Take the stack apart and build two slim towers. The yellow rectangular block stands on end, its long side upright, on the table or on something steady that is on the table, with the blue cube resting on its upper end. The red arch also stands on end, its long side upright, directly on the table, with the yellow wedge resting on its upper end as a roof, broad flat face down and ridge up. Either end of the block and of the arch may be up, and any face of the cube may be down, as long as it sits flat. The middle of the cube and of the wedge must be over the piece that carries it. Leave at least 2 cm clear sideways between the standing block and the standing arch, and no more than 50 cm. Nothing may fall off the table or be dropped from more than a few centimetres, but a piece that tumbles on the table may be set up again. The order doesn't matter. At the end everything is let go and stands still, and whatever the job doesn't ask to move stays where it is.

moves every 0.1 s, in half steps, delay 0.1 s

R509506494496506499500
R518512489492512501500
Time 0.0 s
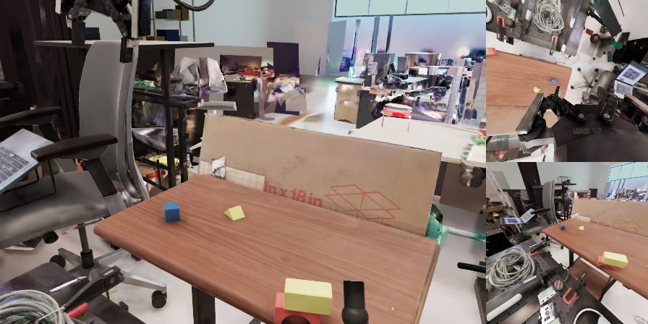C520 R445514397477597511409475533088e422428277

R539524477487520502500
R559534464484526501500
R573542455481528503500
R576544449479530502500
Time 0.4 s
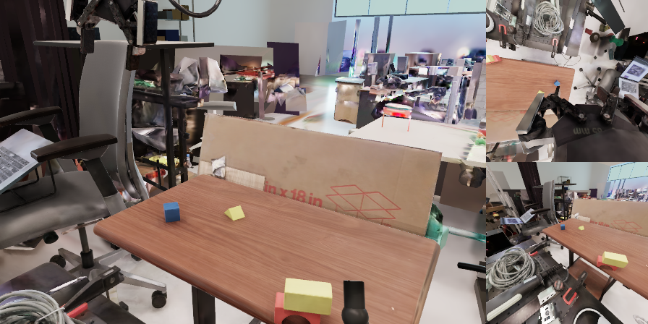C520 R449517395477597509413476542088e423428278

R575544449479530502500
R572544450479530504500
R570542450479530504500
R570542450479530506500
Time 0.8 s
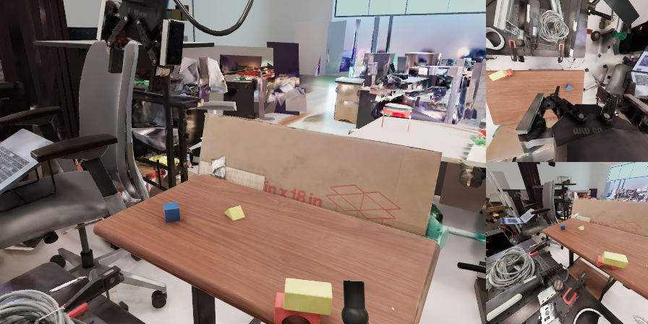C520 R460524388476597504420478556088e425428281

R572542450479530506500
R572542450479530506500
R572540450478530508500
R572540450478528508500
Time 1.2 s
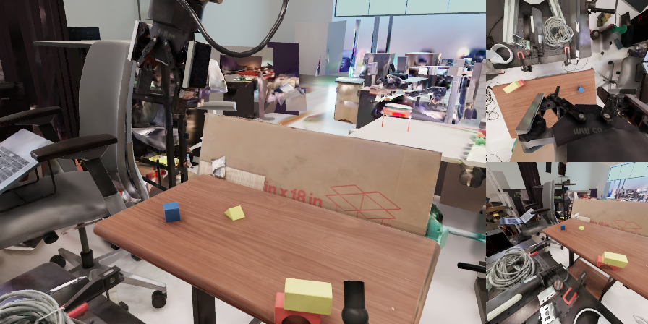C520 R470532381473596500431481569088e428428285

R572538452480528509500
R573536456480528509500
R575536457480528511500
R575534459479528512500
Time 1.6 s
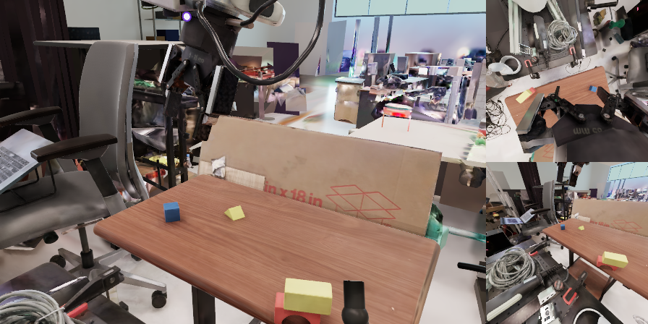C520 R480539374468595497442483580088e433429289

R577536459479528512500
R577536459481528513500
R574536461481528515500
R574536461483528515500
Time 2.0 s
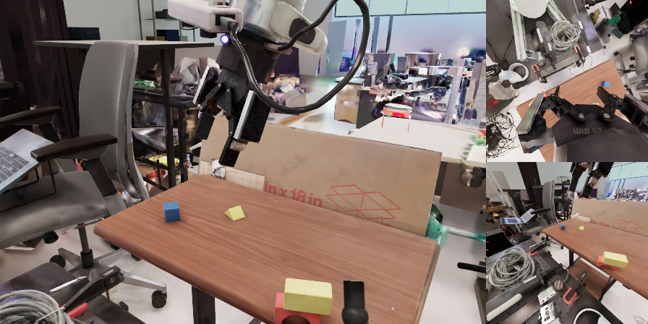C520 R491545367462593494455487588088e439430295

R574536463485528516500
R573536467487530518500
R571536468486530520500
R570536472488530520500
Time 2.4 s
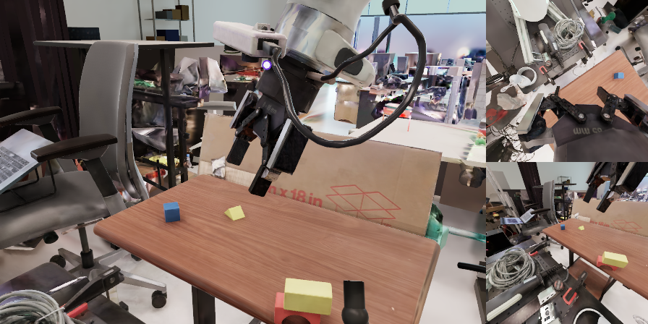C520 R501552360457590493467491594088e447433300

R570536472490530521500
R570538474490530521500
R570538474492532521500
R572538475492532521500
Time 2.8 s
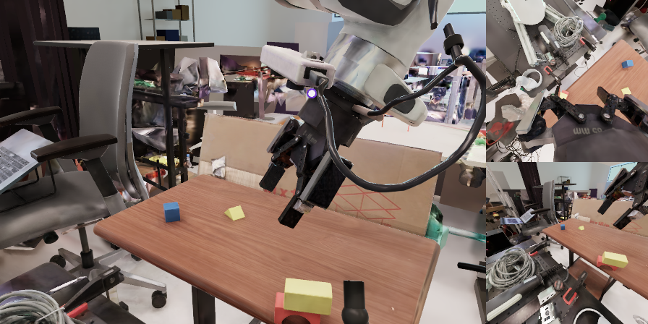C520 R511559353449586495481494598088e456438306

R572538473494530523500
R574538473494530523500
R572538475494528521500
R567536480496526520500
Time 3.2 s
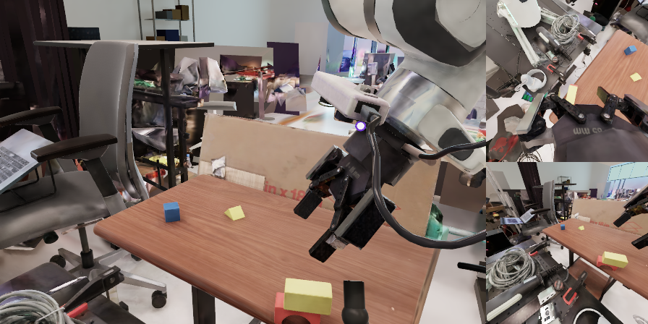C520 R520565348442582499494496600088e465444309

R555528488497522518500
R544522494497520516500
R537518497497518514500
R531514500500516512500
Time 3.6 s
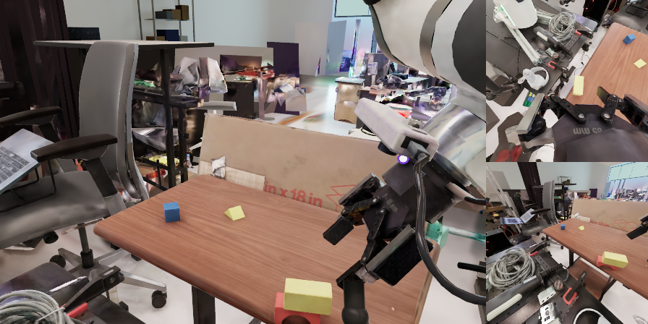C520 R528571343436577505505498600088e475452311

R527510499500514512500
R524506500500512510500
R520502500500510510500
R513502504500512510500
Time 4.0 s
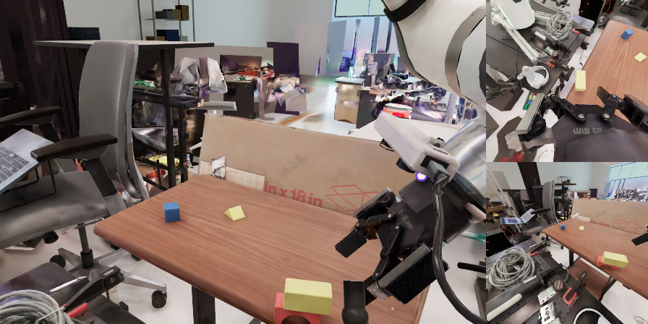C520 R531575341434575507510499600088e480456312

R507504507500514510500
R501506508500516512500
R501504506500514510500
R503498507501510508500
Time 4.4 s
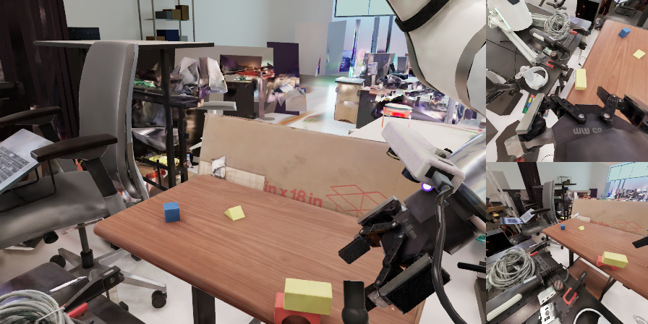C520 R531577341432573510514500599088e481459312

R505494507501508506500
R506490509501506504500
R506488509501506504500
R504488509501506504500
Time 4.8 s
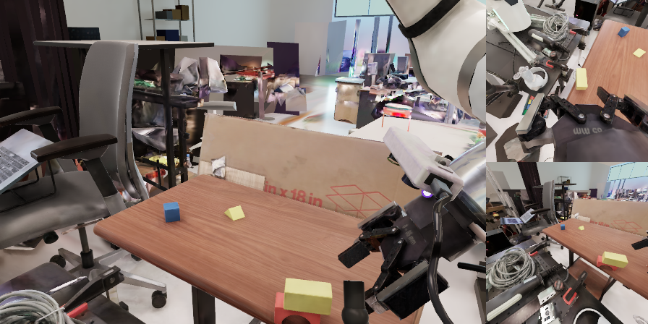C520 R531577341432572511516500599088e482459312

R505490505501504504500
R504496501
hold
hold
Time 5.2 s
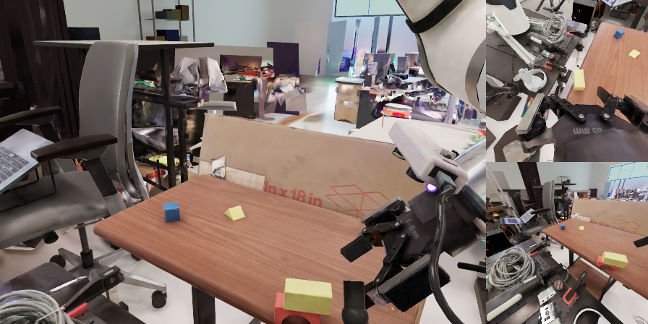C520 R532576342431571512517500598088e483460311

hold
hold
hold
hold
